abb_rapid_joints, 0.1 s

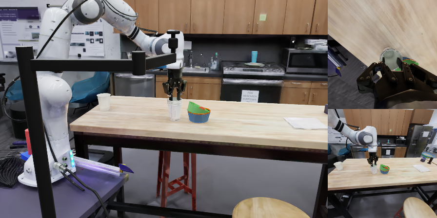R joints -27 12 -5 -112 2 126 87, 508 -322 115, 0 0 -100, 85 -53 0, 47. Camera -766 -809 481, 88 38 -29, 40 -92 0
MoveAbsJ [-27.3,11.7,-5.4,-112.3,1.6,125.5,87.4], vmax, fine, tool0;
g_MoveTo 47.0;

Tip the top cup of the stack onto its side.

MoveAbsJ [-27.3,12.0,-5.4,-112.1,1.6,125.6,87.3], vmax, fine, tool0;
g_MoveTo 47.8;
